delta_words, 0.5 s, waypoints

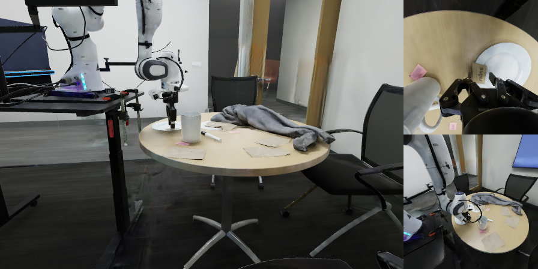R -151 299 1129, -1 100 1, -30 -1 95, 58. Camera 332, 0 29 96, 100 0 0

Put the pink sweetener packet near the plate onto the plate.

R left 6 up 28 near 30 tipaway 2 ccw 8 tipright 3 open 1
